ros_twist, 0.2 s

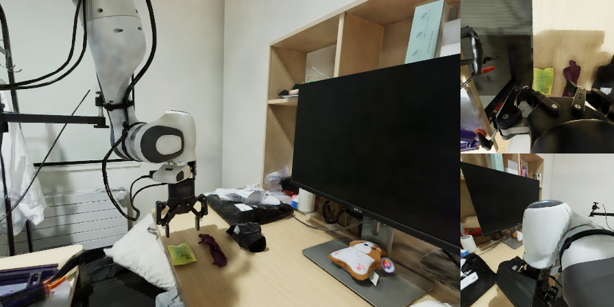R 398 163 59, 2 0 -100, 100 0 2, 83. Camera 241 -441 387, 45 88 -15, 89 -45 2

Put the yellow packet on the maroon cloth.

twist: {linear: {x: -0.002, y: 0.000, z: 0.086}, angular: {x: 0.00, y: 0.00, z: 0.00}}
gripper: {position: 0.088}
